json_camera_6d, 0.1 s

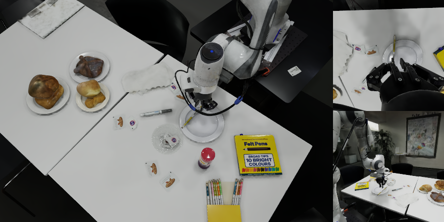R 138 -20 1100, 1 45 89, 74 60 -31, 27. Camera 1037, 0 -46 -89
{"arm": {"position": [0.138, -0.020, 1.100], "rotation": [0.673, -0.661, 0.330, 0.739, 0.597, -0.311], "gripper": 0.027}}

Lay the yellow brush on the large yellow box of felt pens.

{"arm": {"position": [0.132, -0.021, 1.098], "rotation": [0.668, -0.663, 0.338, 0.744, 0.595, -0.302], "gripper": 0.028}}
